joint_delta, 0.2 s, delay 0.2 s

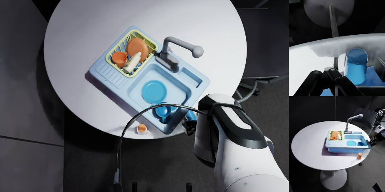R joints -22 27 6 -129 79 158 -113, 546 -137 20, 42 29 -86, -40 91 11, 62. Camera 392 44 821, 29 0 -96, 0 -100 0

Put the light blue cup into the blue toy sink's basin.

R501500499500500500500456
